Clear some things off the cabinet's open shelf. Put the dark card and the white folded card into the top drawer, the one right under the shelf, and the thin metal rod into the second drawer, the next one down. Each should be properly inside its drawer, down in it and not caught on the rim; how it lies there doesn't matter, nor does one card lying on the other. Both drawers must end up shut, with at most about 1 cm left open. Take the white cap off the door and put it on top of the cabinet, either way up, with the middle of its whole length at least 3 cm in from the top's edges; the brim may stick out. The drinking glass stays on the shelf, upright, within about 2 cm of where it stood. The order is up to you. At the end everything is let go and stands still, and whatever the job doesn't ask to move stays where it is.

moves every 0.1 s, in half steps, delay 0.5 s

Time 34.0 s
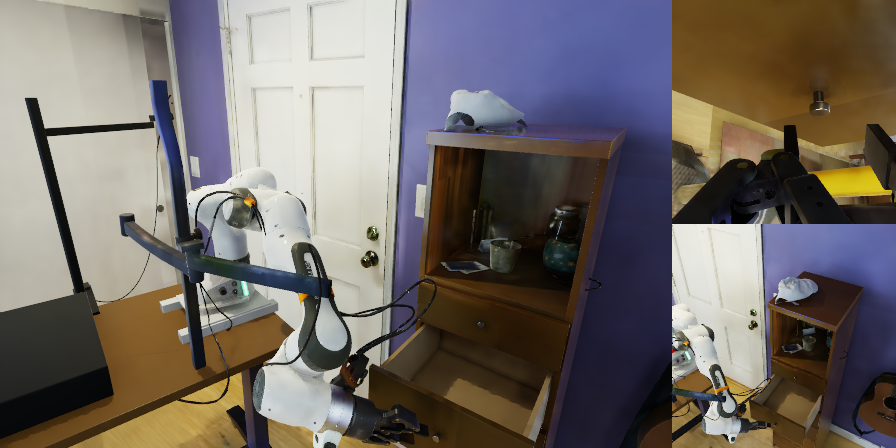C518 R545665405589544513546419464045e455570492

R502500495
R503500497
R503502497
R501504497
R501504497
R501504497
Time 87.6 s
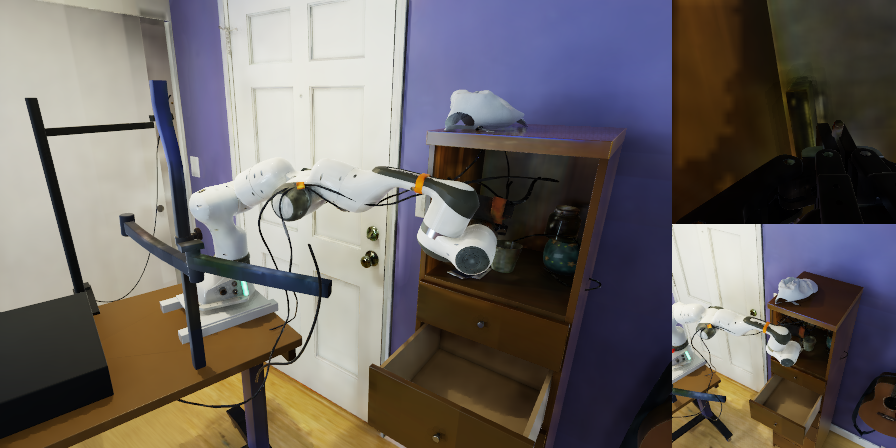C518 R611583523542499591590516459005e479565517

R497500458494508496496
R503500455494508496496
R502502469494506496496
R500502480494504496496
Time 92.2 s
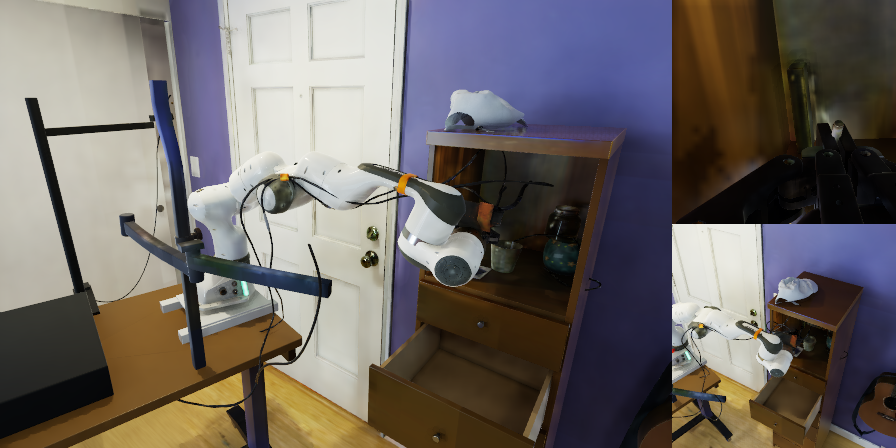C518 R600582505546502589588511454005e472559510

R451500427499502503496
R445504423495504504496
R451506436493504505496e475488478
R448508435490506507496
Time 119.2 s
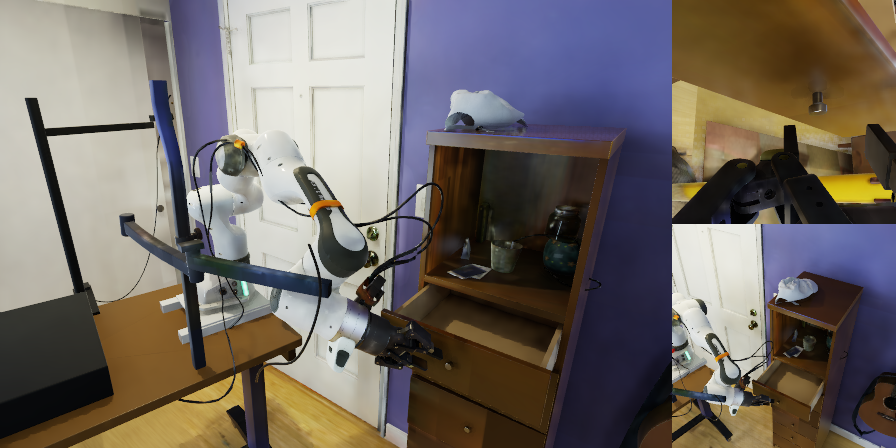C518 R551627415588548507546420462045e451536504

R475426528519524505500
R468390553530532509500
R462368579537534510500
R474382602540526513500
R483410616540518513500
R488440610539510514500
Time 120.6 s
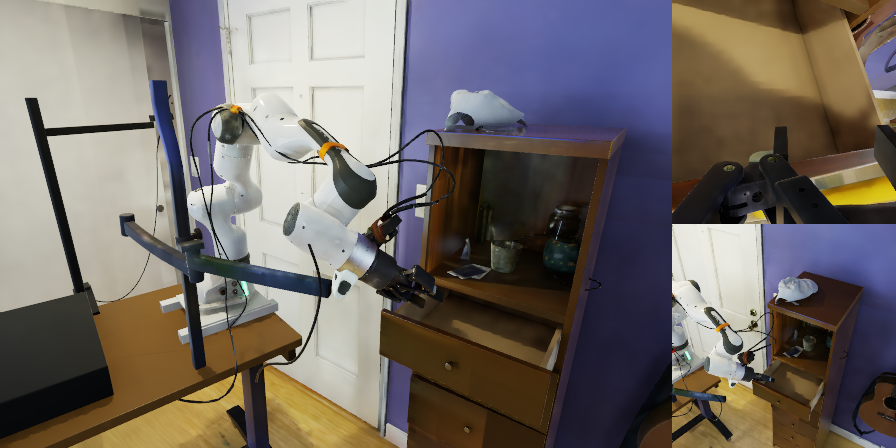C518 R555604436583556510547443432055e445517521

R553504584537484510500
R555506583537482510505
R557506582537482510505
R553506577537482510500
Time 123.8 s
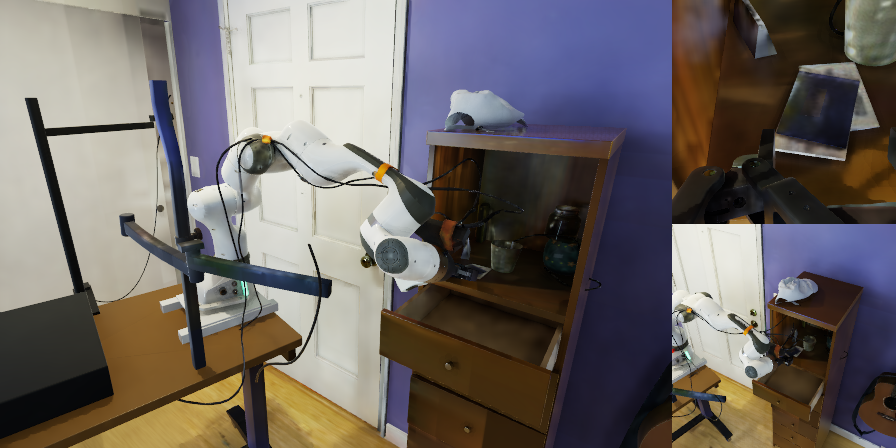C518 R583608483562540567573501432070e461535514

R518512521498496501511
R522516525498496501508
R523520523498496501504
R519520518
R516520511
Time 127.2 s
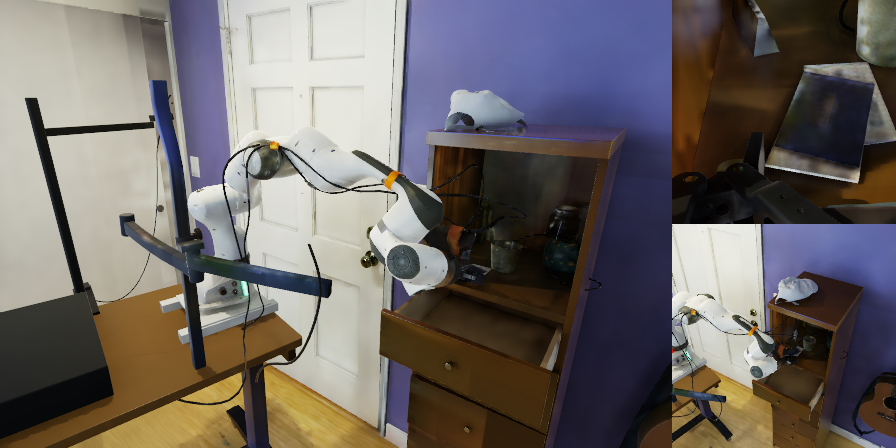C518 R588612488561540569575501433072e464538515

R496512500497500503460
R496512500
R496512500
R496512500
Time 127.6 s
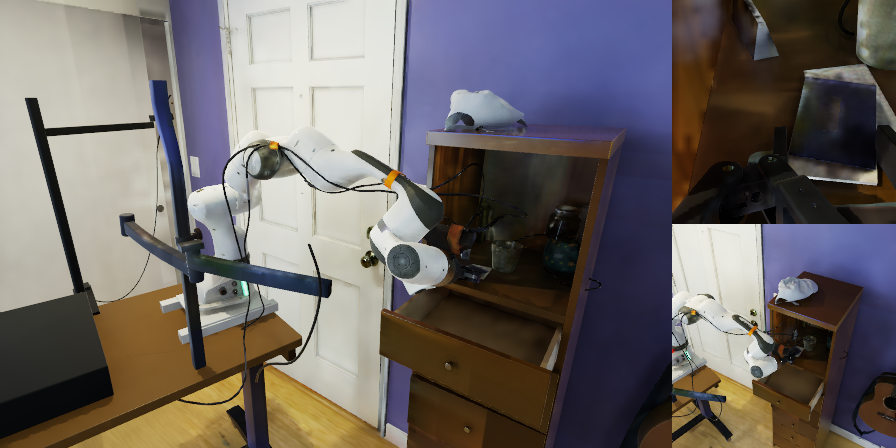C518 R588612488561539569575501434056e464538515

R496512500
R495500498
R495490493
R485484476497502503490
R480480463
R475476452499506503490
R477476456
R476474460
R479470467
R482470473501502502490
R483468477
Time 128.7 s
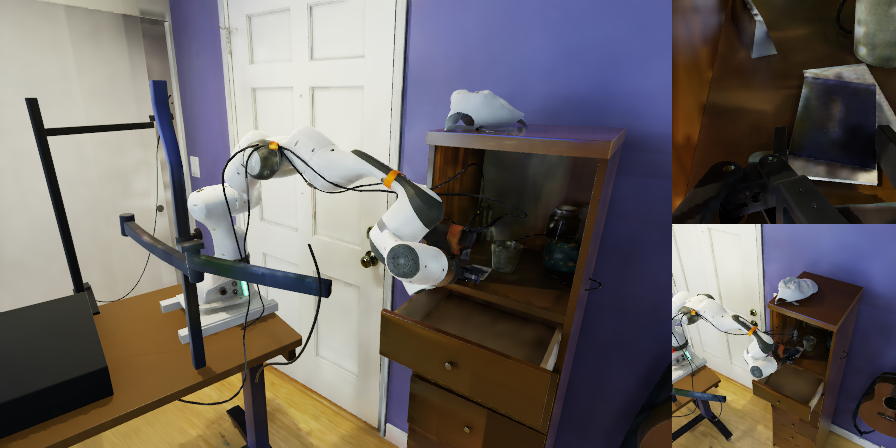C518 R587612486561540568574500433056e464538514

R483466477
R484464478501502502490
R484462478
R486462482
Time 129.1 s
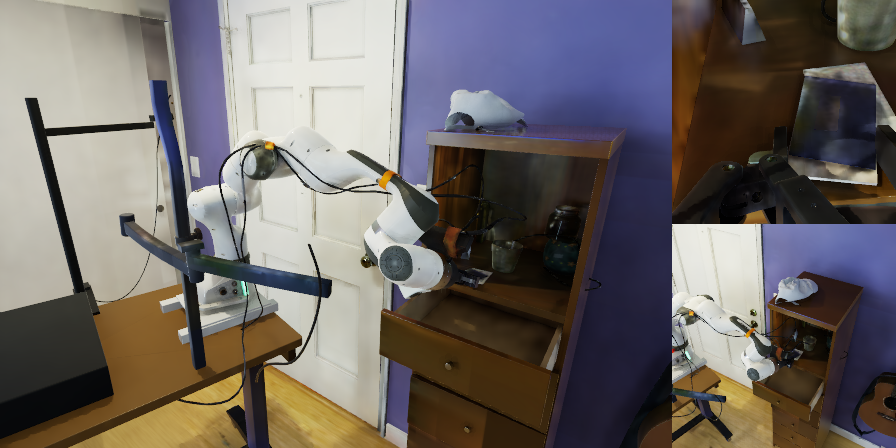C518 R585612481563541566572500431056e463538513

R488462488
R490462491
R491462495
R492462497
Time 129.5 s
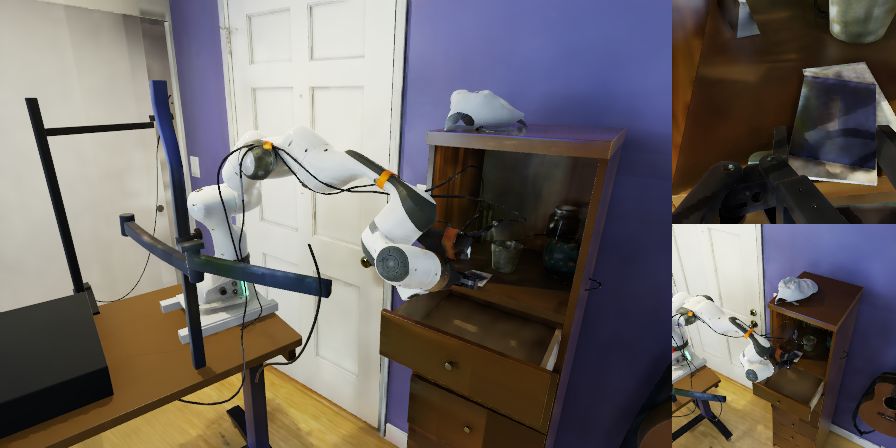C518 R583612478564541565572500430056e462538512

R492462497
R492462497
R493464499
R493472503
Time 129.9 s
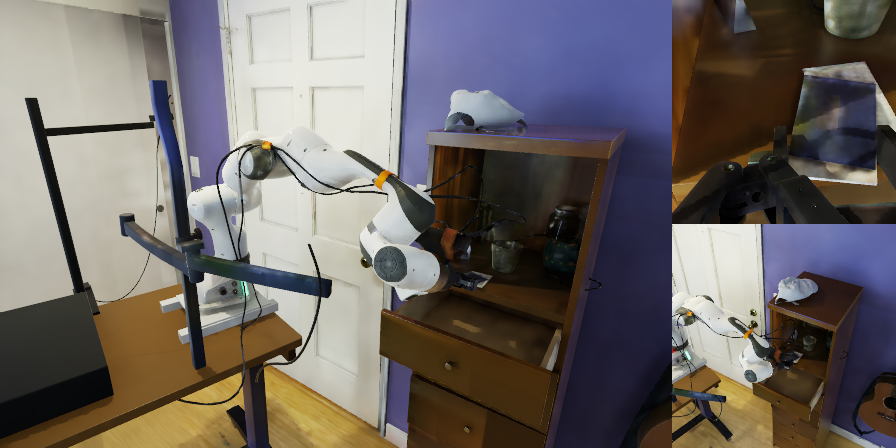C518 R583612477564542565571500430056e462538512

R493482505
R496492506
R498500505
R498504505
R499506503
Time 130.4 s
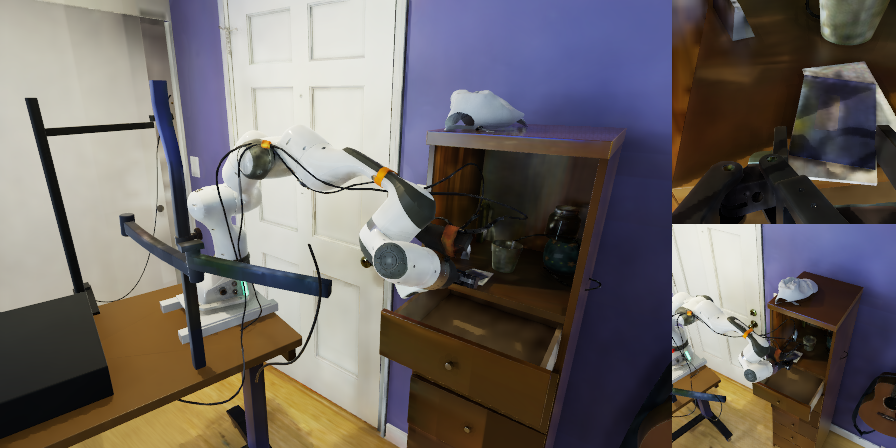C518 R582608476564541565571501430056e462538512

R499506503
R499504503
R499504503
hold
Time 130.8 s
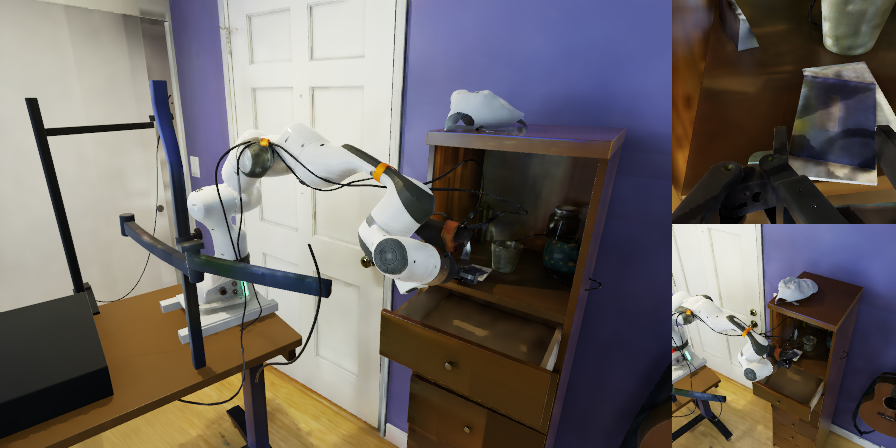C518 R582607476563541566572501430056e461537512

hold
hold
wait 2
R488492472494508502490
R476486445488516507490
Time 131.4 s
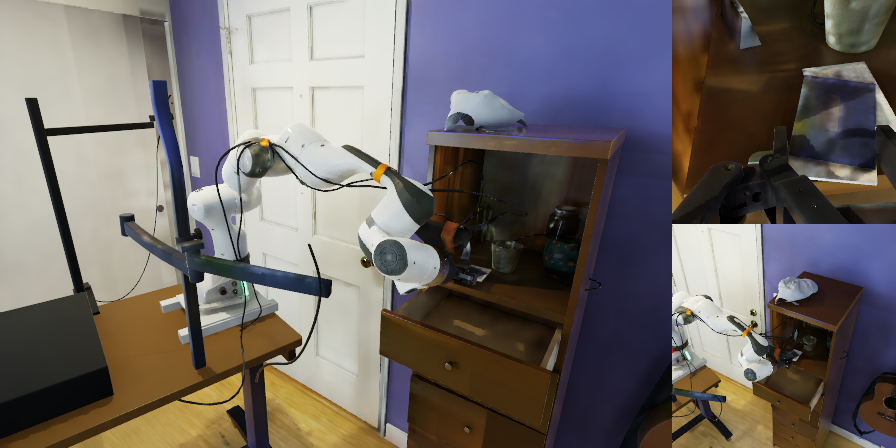C518 R582608476563541566572502430056e461537512

R467478423484522513490
R470480435486520513490
R468480435487522514490
R469486433486524517490
R463490424485526520490
R473492442488520514490
R484526459486522517490
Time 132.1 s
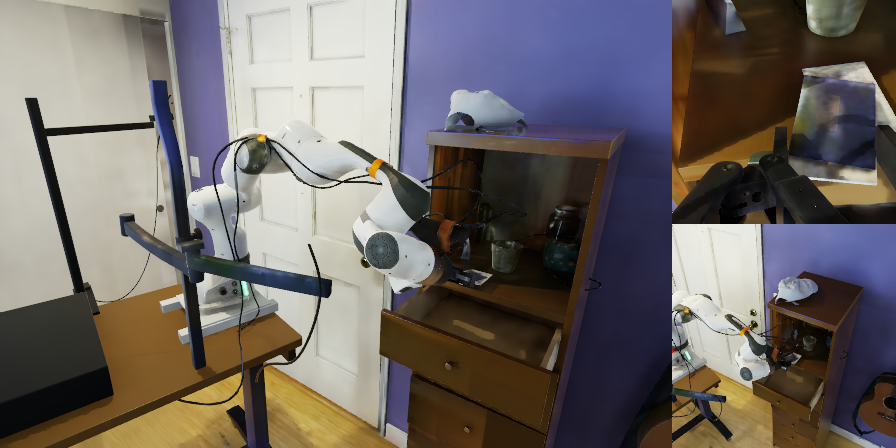C518 R578605467566547559567500425056e459534513

R496562471482526523490
R504570485484522522490
R512582497484522522490
R513586499482522523490
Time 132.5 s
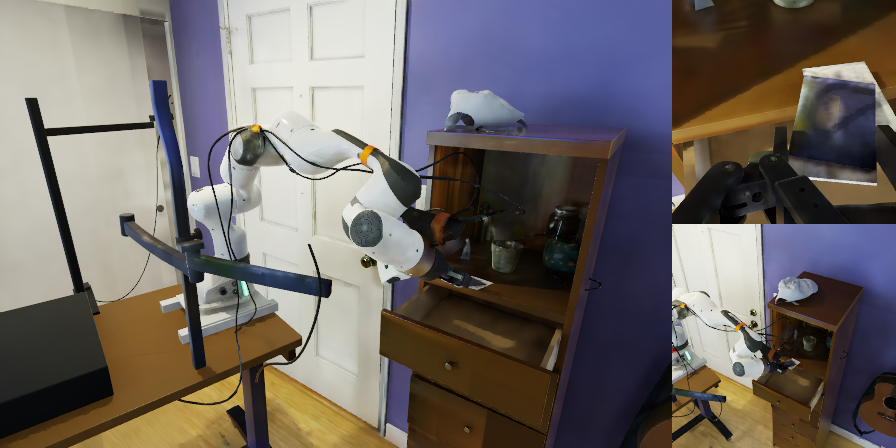C518 R572603456568556548558499419055e457530515

R510592498482522523490
R509596496483520521490
R509600496485520520490
R508580492488514514490
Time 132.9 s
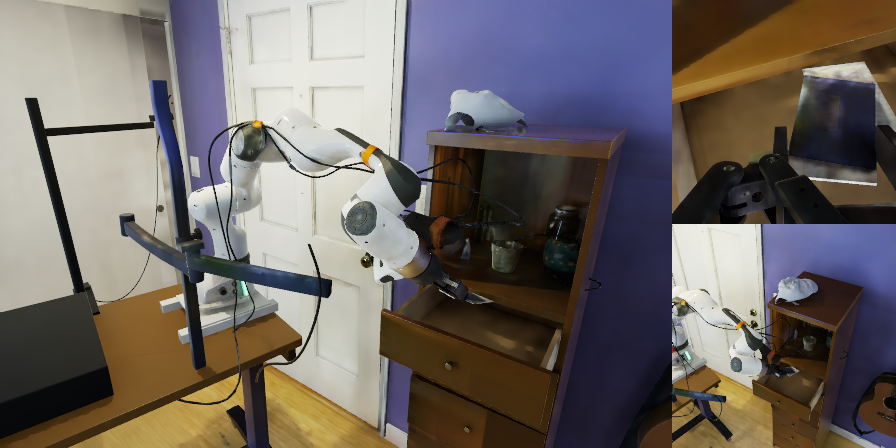C518 R572611452566566536550497413055e458528518

R505572491492510508490
R504564489495506504490
R503546488498506501514
R507530491497504499514
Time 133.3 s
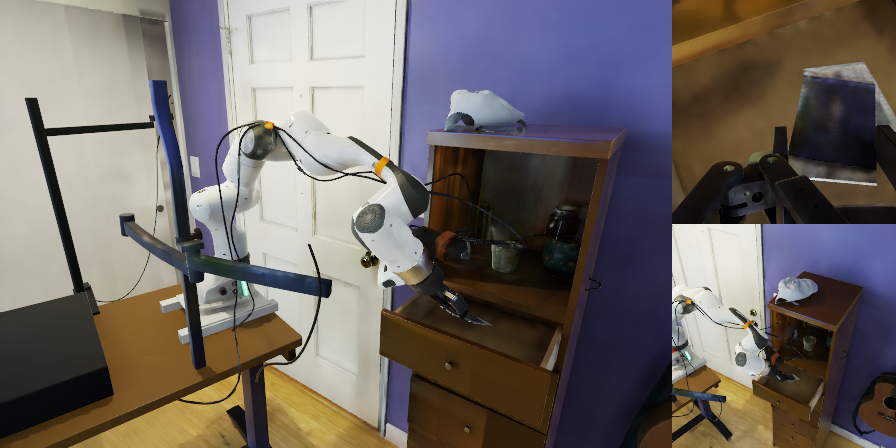C518 R573624453562575523542493409055e462529522

R512516493499502498514
R513508494498502496507
R513508494
R513508494
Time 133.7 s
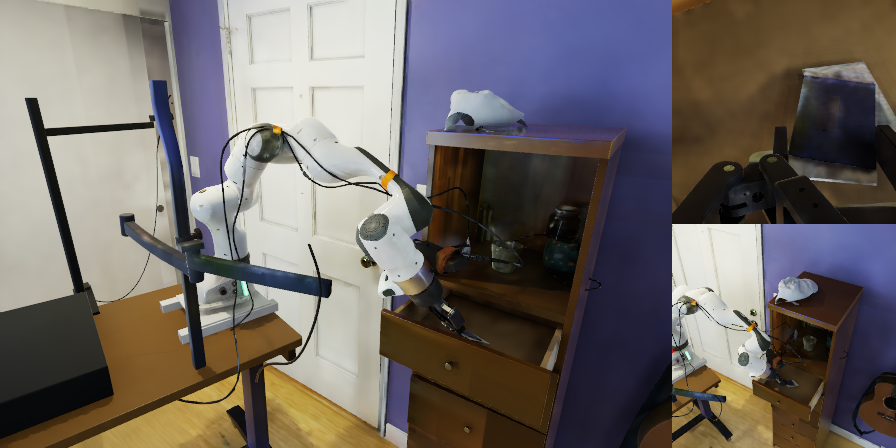C518 R572633453559579519539493408055e464531523

R514508496
R513508499
R511506500
R510502498
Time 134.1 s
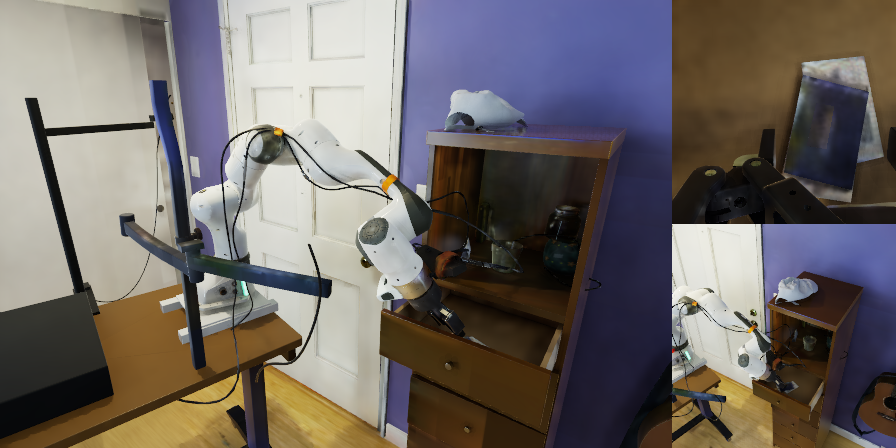C518 R572634452559579518538493408069e465532522

R507498495
R498472494
R491448493
R475412491
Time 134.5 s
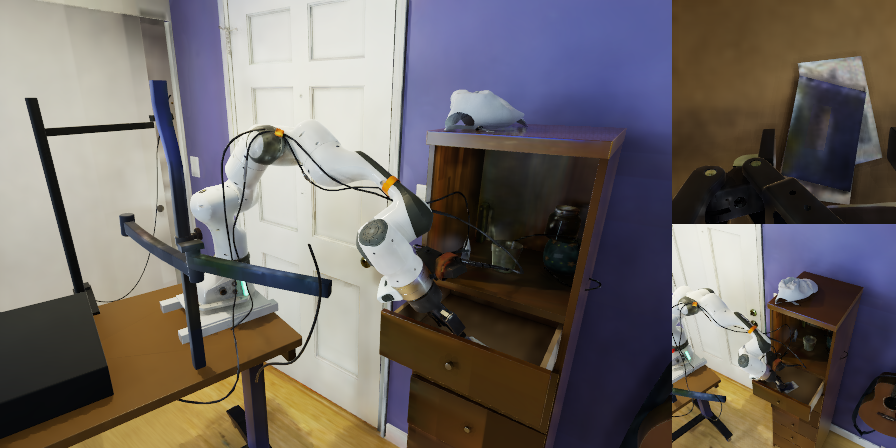C518 R573635452559579517537492408069e465532522

R456380495
R455400502
R457432512507498506500
R461472521508498508500
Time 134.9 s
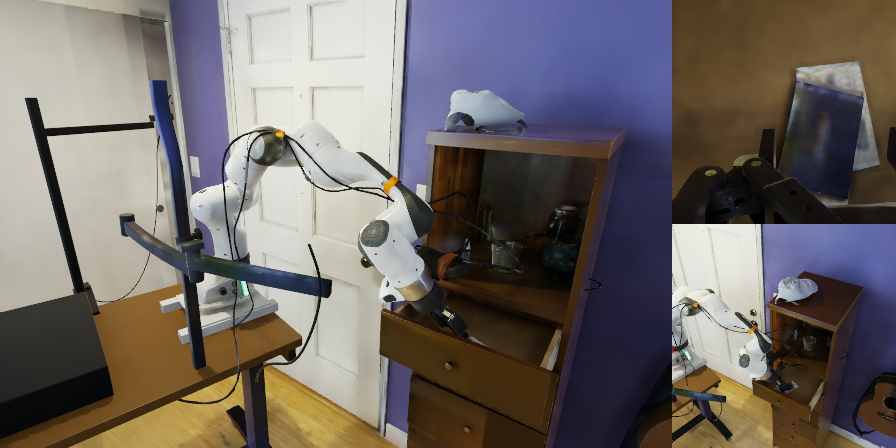C518 R574634451560578516537490408069e465531523

R465498524508500509500
R469508524508500509500
R470504522508500509500
R475498517505500507500
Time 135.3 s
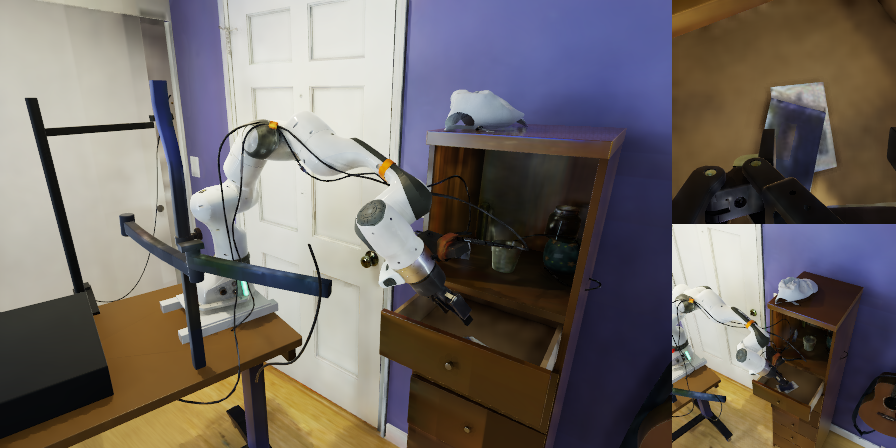C518 R573619447563576514537487408069e462528523

R481490512
R491490508
R496494506
hold
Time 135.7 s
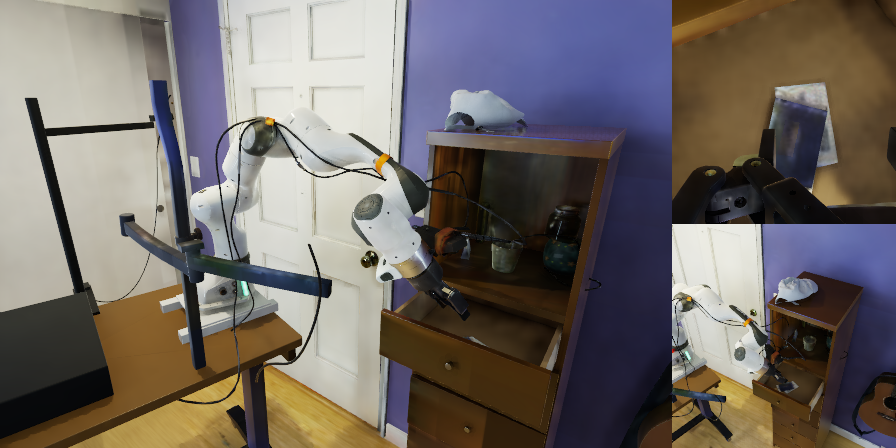C518 R571620449561577516537490408069e460526524

R502504499
R503504497
R504504494
R504502494
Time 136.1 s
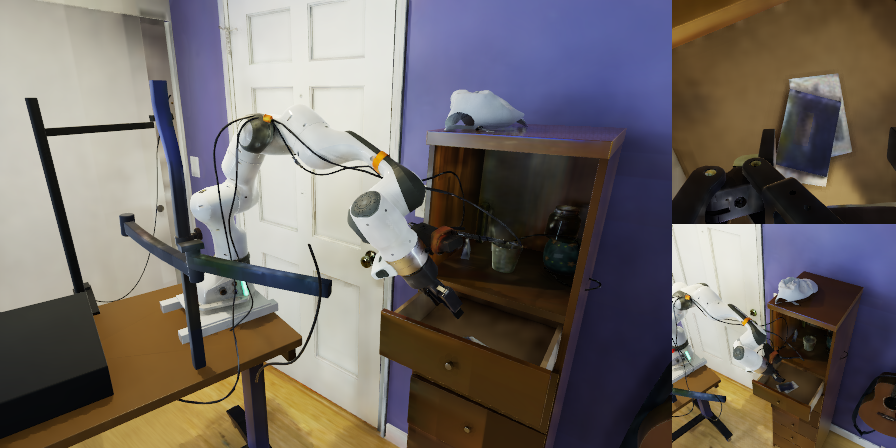C518 R568618451560578517537492408069e459524525

R504502494
R505502496
R505502496
R505502496
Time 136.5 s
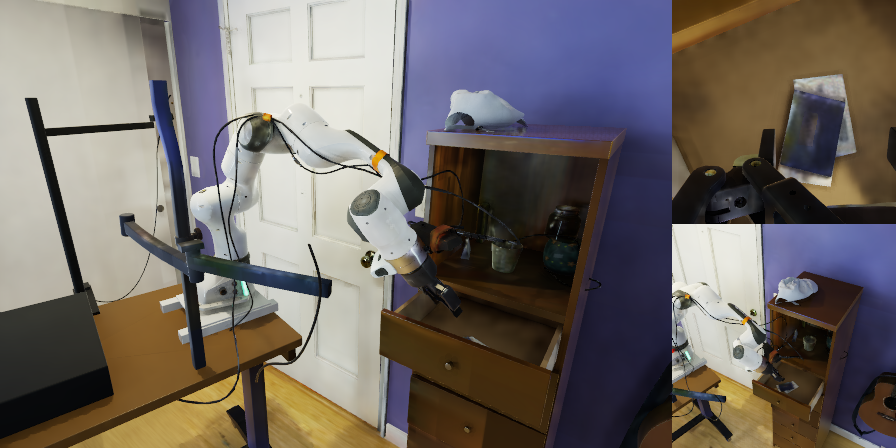C518 R568619451560578517537492408069e459524525

R505502496
R508476508509488496500
R512452519518476492500
R520436537526466489500
R525432542529462485500
R535450557529462485489
R545468570526464484489
R547484565522470486491
R553492568522472484491
R555492572523474483491
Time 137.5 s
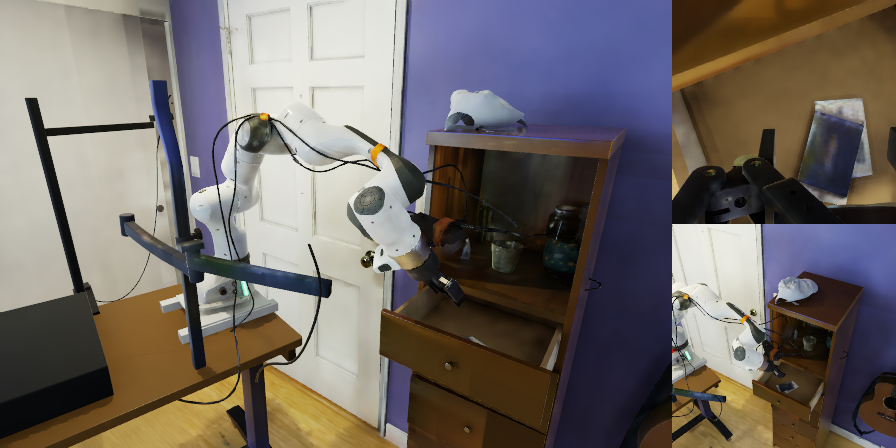C518 R569611457559574533549501413069e459525523

R557488576523474483491
R557486576525474483489
R557484578525474483491
R557484576525474483493
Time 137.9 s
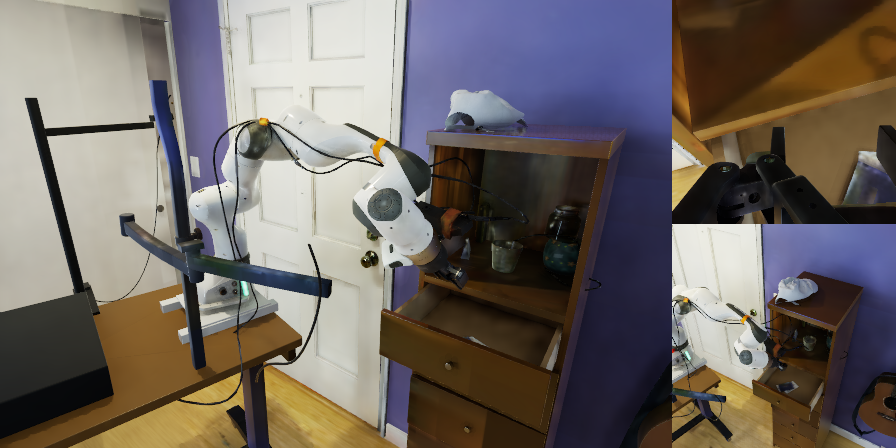C518 R574607468555567551562509422058e460529520

R554486570525474483494
R548488562525476483494
R543488549523480483495
R536488537522482484500
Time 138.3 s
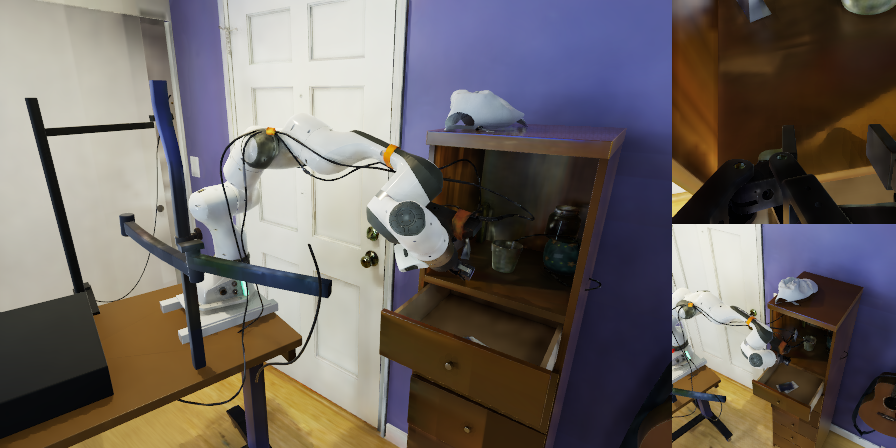C518 R581607482549558564572515432039e464535518

R527484517516490487500
R522484510516490487500
R517482510517492488500
R516482513517490488500
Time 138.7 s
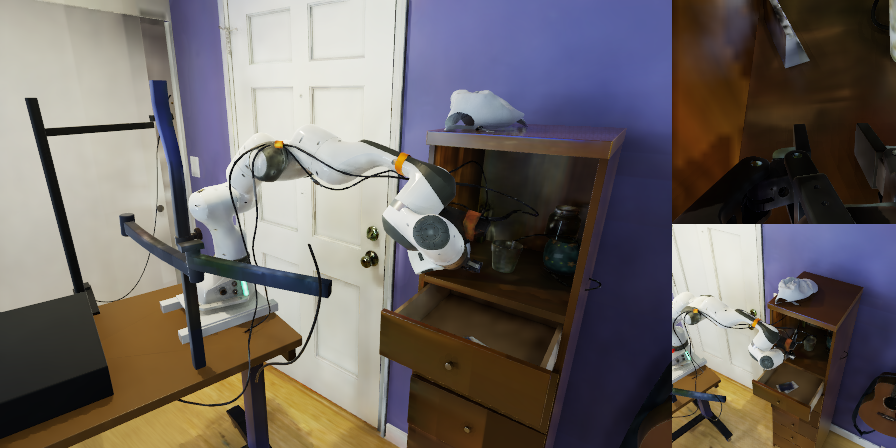C518 R587608494543549576580518443033e468542516

R516484511517492488500
R517484510518492490500
R517484510518494490500
R517484508518494490500
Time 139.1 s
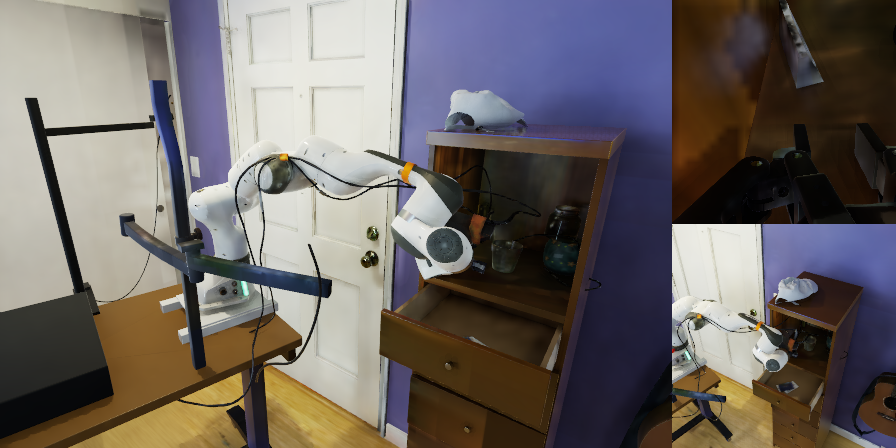C518 R589608499539544581584519449033e471549514

R515482504514496492500
R513480499512498493500
R510478493510500493500
R508476492508502494500
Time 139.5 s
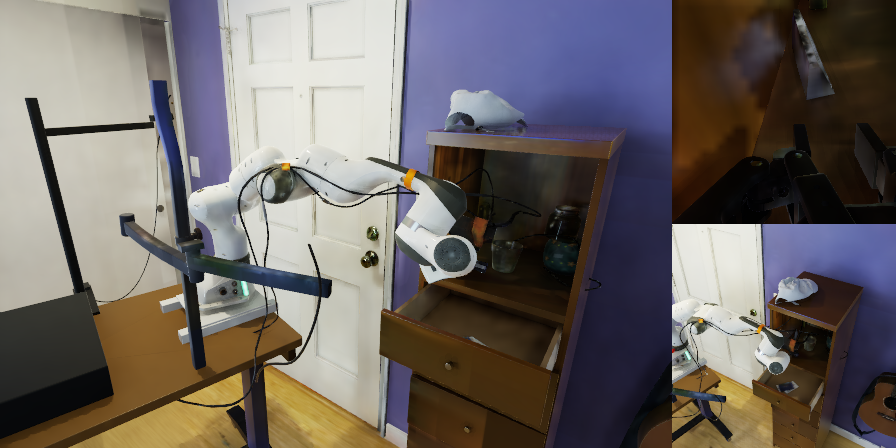C518 R590609502536539585587520455033e472555512

R507476491508502494500
R507476491508502494500
R505482491507502495500
R504490494
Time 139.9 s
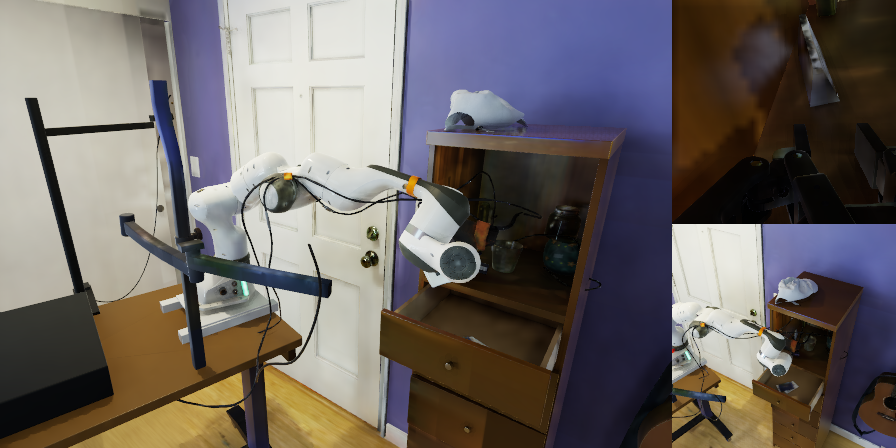C518 R591610504534536587588520458033e473560511

hold
hold
R502500504
hold
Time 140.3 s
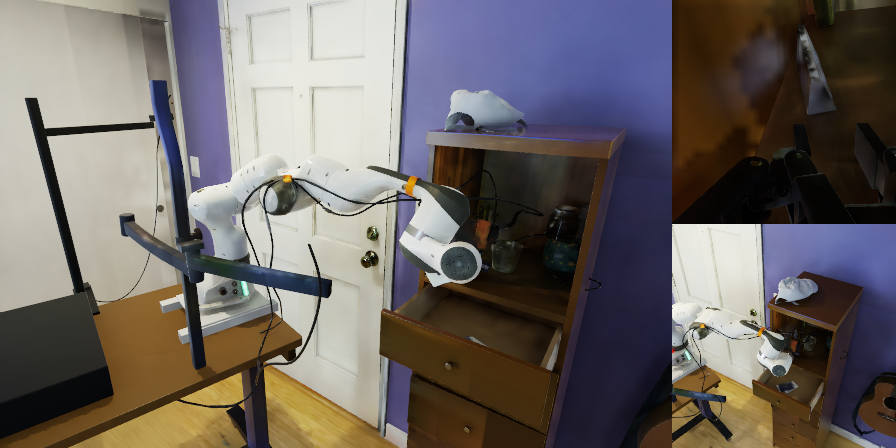C518 R592607503535533588589519458033e473561511

hold
hold
R505502517500498500500
R512504532500494500500
